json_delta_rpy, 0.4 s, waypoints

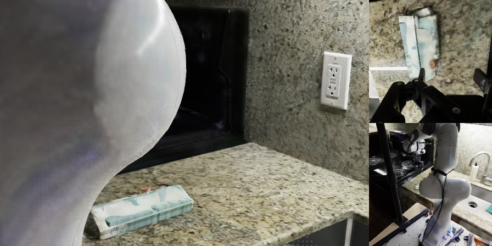R 361 483 141, -2 -16 -99, 11 98 -16, 81. Camera -74 -308 409, 57 77 -28, 80 -60 0

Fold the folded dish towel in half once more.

{"arm": {"position": {"x": -13.8, "y": -9.4, "z": 6.3}, "rotation": {"roll": 2.2, "pitch": 0.7, "yaw": 0.8}, "grip": 1.00}}
